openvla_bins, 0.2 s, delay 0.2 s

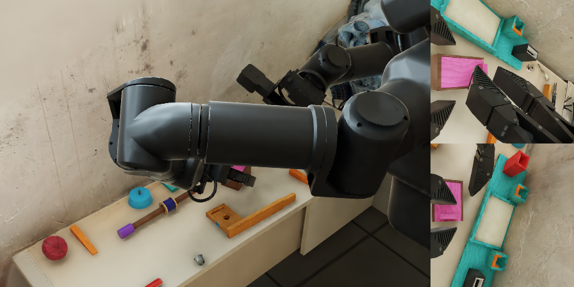R 71 21 1331, -44 55 71, 47 -53 70, 33. L 44 77 1328, 34 18 92, 88 28 -38, 79. Camera 904, 0 -79 -61

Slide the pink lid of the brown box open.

127 130 130 128 128 128 66 128 129 130 128 128 128 176
